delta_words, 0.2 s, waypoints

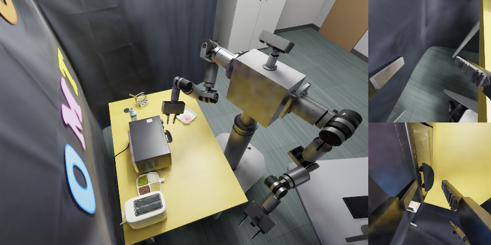R -92 1028 809, -18 91 -38, 91 29 28, 38. L 344 1188 176, -56 67 -49, -64 3 77, 78. Base. Camera 1283, 0 79 62, 100 0 0

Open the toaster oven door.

R down 4 close 2 L down 5 tipaway 0 B500500500
